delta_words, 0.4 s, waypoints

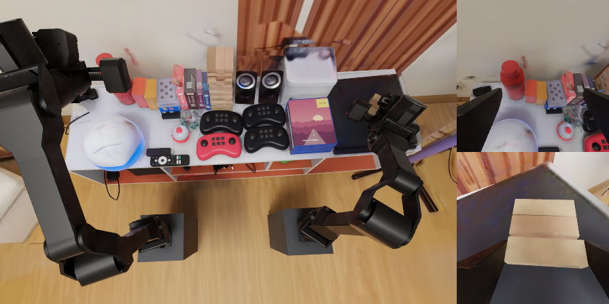R 472 704 351, 40 64 66, 87 -3 -50, 71. L -289 440 332, -1 63 78, 100 0 2, 85. Camera 810, -1 95 31, 100 1 0

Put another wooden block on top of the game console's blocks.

R down 9 tipaway 0 close 41 L right 0 open 1
